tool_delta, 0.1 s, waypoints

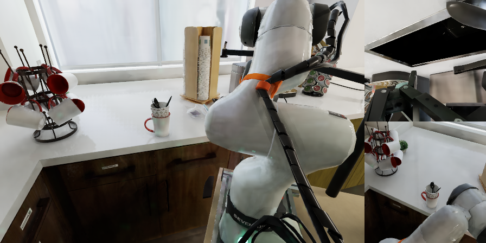R 462 418 1049, 29 62 73, -93 0 36, 87. Camera 802, 0 48 88, 100 0 0

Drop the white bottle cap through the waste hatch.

R499501502500499501501
